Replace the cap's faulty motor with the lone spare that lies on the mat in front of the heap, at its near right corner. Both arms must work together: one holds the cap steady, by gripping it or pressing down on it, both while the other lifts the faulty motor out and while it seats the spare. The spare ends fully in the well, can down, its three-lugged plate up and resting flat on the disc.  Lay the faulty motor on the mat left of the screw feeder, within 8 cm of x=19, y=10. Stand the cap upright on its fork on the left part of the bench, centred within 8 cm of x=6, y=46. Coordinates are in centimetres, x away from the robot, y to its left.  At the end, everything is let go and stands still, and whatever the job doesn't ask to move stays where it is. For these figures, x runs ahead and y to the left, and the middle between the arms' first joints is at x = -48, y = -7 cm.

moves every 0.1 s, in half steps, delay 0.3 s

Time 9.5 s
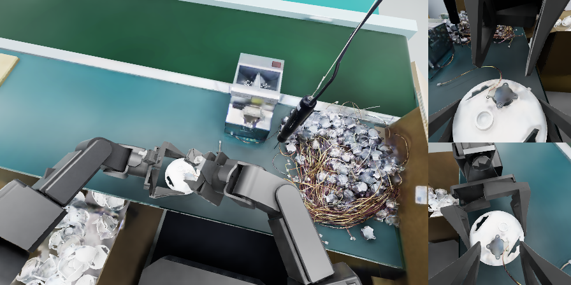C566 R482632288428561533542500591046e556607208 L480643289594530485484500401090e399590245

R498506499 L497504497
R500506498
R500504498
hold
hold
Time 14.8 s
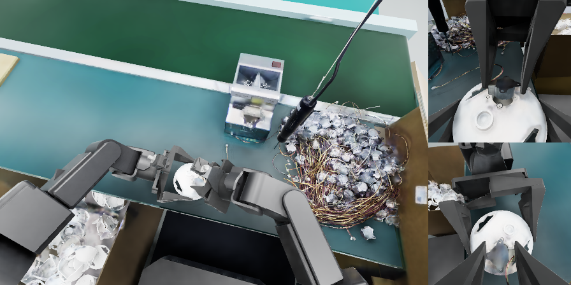C566 R487635283428563529538500593034e561606205 L485642286594528481480499402090e401591246

R484518500504496509500 L506498499
R485518498 L508498498
R479518497500498506500 L508498498
R475516498502498508500 L507498496
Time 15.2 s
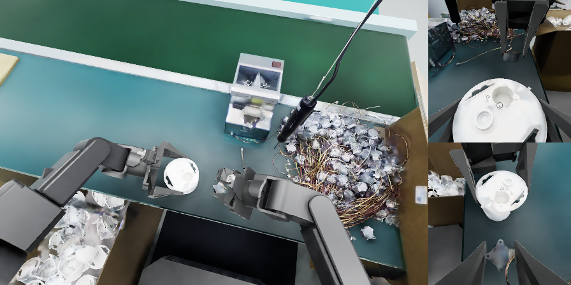C566 R498640280428564528536499593034e569605202 L479643289594531485484500401090e399590245

R477520500 L507498496
R473514499 L507498496
R471508501501496504500 L507498496
R469498501501496506500 L507498496
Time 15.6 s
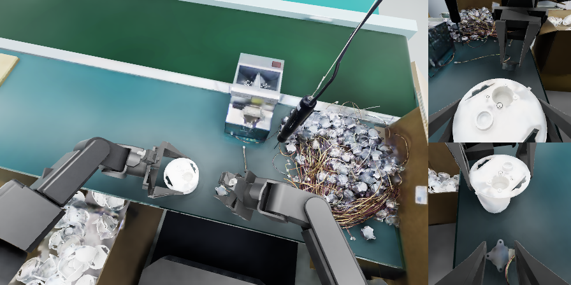C566 R499646280428564528536500593034e569605202 L479643289594531485484500401090e399590245

R468492504504496507500 L507498496
R468492504503496505500 L507498496
R468496504503496505500 L507500496
R468502504 L507500496
